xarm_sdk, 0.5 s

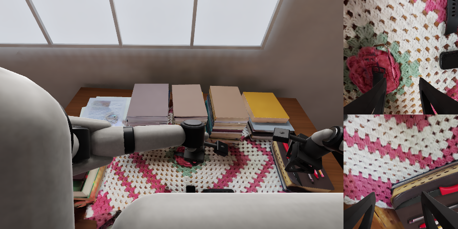R 342 -338 151, 9 15 -98, 87 -50 0, 57. L 390 -32 86, -1 -10 -99, -98 20 -1, 40. Base. Camera 61 61 672, 69 0 -72, 0 -100 0
right.set_servo_cartesian([341.7, -338.4, 151.1, -180.0, -10.0, 60.3])
right.set_gripper_position(537)
left.set_servo_cartesian([390.2, -31.5, 86.1, -179.6, -6.0, -101.8])
left.set_gripper_position(382)
base.move(0.0, 0.0, 0.0)

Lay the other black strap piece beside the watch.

right.set_servo_cartesian([341.5, -338.3, 151.0, -180.0, -9.9, 60.3])
right.set_gripper_position(553)
left.set_servo_cartesian([429.7, -2.0, 83.4, -180.0, -2.1, -105.6])
left.set_gripper_position(415)
